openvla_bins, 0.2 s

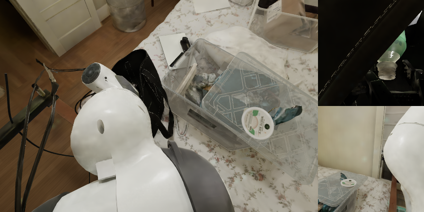R -103 -9 829, 26 25 93, 34 -93 16, 47. Camera 965, 0 -42 -91

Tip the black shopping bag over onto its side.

129 128 128 128 129 128 129
